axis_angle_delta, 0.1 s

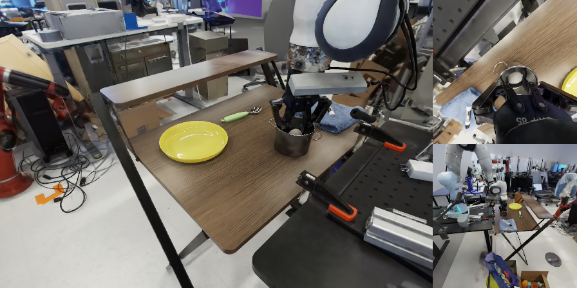R 467 -5 48, 0 0 -100, 60 80 0, 39. Camera 211 464 376, 63 -51 -58, -65 -76 -3

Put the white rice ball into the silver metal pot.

position: 0.0 0.0 0.4; rotation: 1.00 -0.07 0.02 0.5; gripper: 4.9
